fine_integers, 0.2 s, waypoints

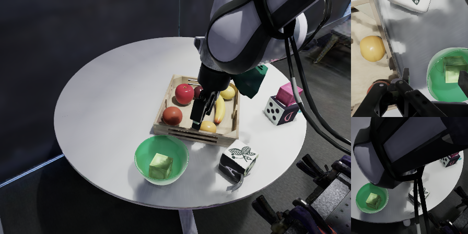R 501 157 173, 1 17 -99, -42 89 15, 72. Camera 202 473 613, 56 -43 -71, -60 -80 1
50144,15713,17283,-6654,30109,2487,7184

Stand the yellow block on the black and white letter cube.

52461,24317,14182,-8580,30422,3452,7238
